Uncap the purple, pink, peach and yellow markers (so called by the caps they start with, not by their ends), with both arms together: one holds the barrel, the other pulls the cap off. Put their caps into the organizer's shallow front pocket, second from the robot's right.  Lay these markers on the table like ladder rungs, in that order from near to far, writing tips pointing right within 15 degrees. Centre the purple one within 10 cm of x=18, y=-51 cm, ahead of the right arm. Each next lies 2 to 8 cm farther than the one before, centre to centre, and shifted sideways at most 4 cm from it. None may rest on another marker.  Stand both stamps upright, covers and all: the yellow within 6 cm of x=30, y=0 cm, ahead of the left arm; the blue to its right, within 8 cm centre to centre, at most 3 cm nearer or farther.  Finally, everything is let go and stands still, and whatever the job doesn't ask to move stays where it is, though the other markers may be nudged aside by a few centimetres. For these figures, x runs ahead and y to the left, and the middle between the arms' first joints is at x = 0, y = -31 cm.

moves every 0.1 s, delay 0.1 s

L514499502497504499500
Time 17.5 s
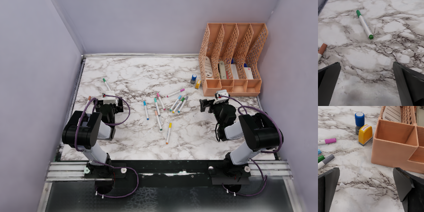C561 R568719386479513597597494522090 L426726385481522596598513516089

L528497503495508499500
L553501501485520498488
L575500502479531497488
L585491507479538496481
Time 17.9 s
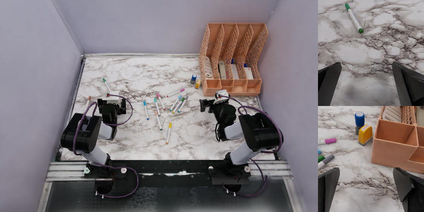C561 R568719386479513597597494522090 L434727384490531595599515505082

L588489506479541497489
L586494503479542499481
L584494502479543501487
L583497503481543503480
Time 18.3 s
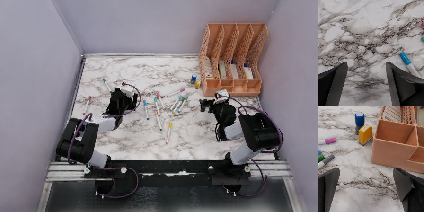C561 R568719386479513597597494522090 L459722389525545586594509468060

L582502503480543505488
L581508503482542507481
L580509504483541507489
L579507508488536507484
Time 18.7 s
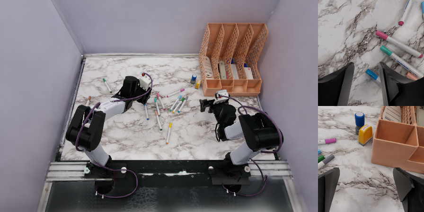C561 R568719386479513597597494522090 L482721395552558562575504434038

L578506510491532506492
L568503509495525504491
L557500508497520502500
L534498502498512500500
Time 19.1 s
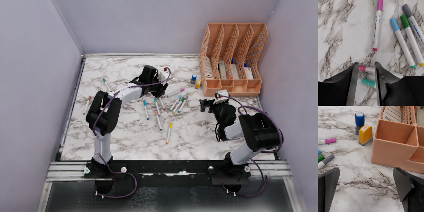C561 R568719386479513597597494522090 L505724401563566541553501415025

L518496500499508499500
L508495497499505499500
L507494498500504499500
L507493499500504499500
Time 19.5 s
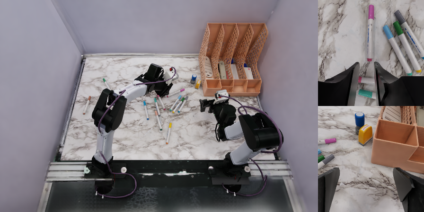C561 R568719386479513597597494522090 L510725401565567536548500412024

L507492500501504498500
L507492500501503498500
L506496500
L504499499
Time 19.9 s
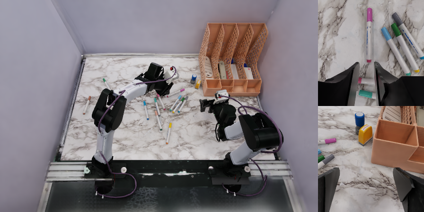C561 R568719386479513597597494522090 L511723401566566535546500411024

L503499499
hold
hold
hold
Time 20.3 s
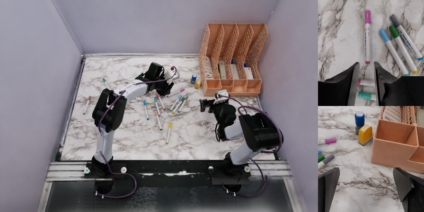C561 R568719386479513597597494522090 L512723401567566534545500411024

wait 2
L510511507
L520522513501500499500
L523532515
L520536513503500499500
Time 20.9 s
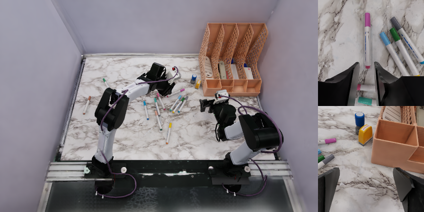C561 R568719386479513597597494522090 L516729403567566532543499410024

L509530509502498499500
L502521508503497499500
L500515507502496500500
L499516504500497501500
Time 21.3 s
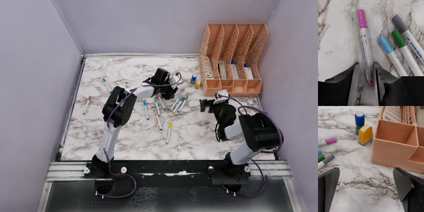C561 R568719386479513597597494522090 L519737403568567531542499409024

L497516501499496502500
L496514500498497502500
L495514499498496502476
L494513498497496502476
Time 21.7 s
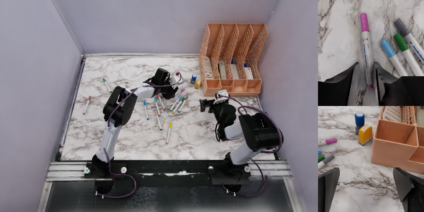C561 R568719386479513597597494522090 L520737404569565532542500409019

R496495494499495500500 L494512498498496502485
R492491487498490500500 L494512498497496503488
R480491471492475499492 L494511498497496503488
R470493457488462499492 L494511499497496503488
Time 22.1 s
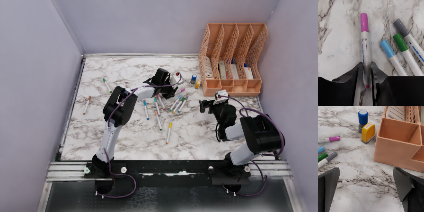C561 R567718384475515596596494526089 L520737404569565532542500409013

R464500444483451498488 L494497499497496503490
R459509433478443497493 L495484499496496503490
R462506436479444496489 L496465497496499503490
R468494442484447498493 L498447495497501501490
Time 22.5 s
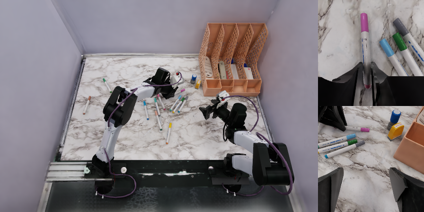C561 R560714372443524578580495560076 L520736404568567531542499409013

R473485445488451498488 L501427484503506496490
R476482447491453499493 L502412470509512491490
R474477453494456498488 L498421444510517488490
R473476459496458498492 L494441421508521488490
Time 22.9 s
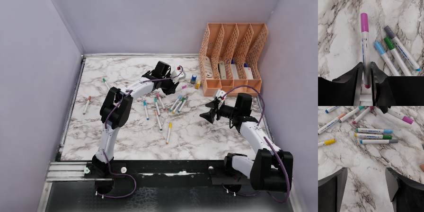C561 R554709363418535545547497588063 L520721401571565528538499407013

R465480470496462499487 L489470407504522490490
R457483479497465500492 L489486407502522491490
R453490480497473502490 L489489415502519491490
R456492481497481503494 L488485420503516491490
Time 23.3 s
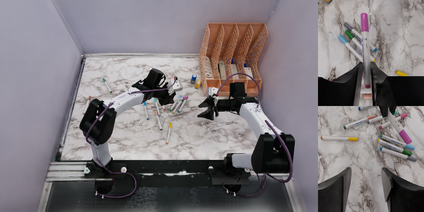C561 R545705359410541513513497599049 L516711374580559514519498402012

R463493482498489504493 L491482435504513492490
R469493488499494504500 L493483446504510493490
R475497489498497503500 L497489469504507495490
R479500487497497502500 L497498483502503497490
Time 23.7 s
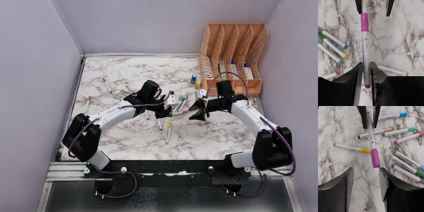C561 R534705354408540500499498600042 L514706354584553505506499400012

R486498490497498502500 L497501493
R492497494 L496502495
R497496497 L496502495
R498497496 L496502495
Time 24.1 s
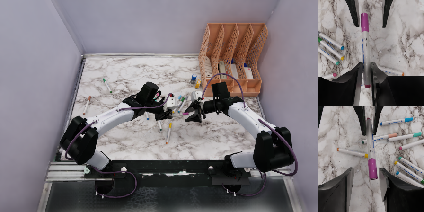C561 R530705352408539497497499600042 L514706352585553504504500400012

R498497495 L497500496
R498498495 L499497498
R498497495 L500495500
R499497496 L500498500
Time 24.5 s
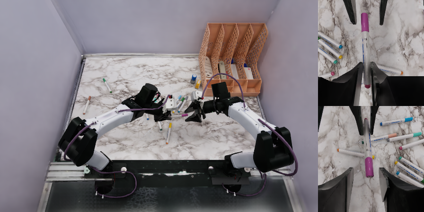C561 R530705352408539498497500600042 L513706351585552504504501400012

R499497497
R499498498 L499502500
R499499498 L499502500
R499500498
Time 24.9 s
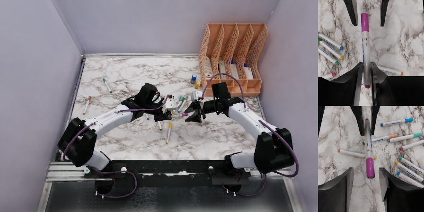C561 R530705352408539497497500600042 L513706351586551504504501400012

hold
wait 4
R497499502500498500474
R495498505500496500474
R496498506500496500465
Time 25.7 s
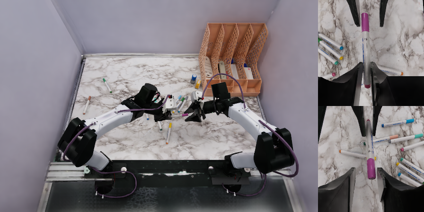C561 R529705351408538497496500600026 L513706351586551504504501400012

R497497506500497500482 L500500501
R498495504501498500489
R499493504502499500489 L501498502
R504495508502501498489 L490512500496497505490
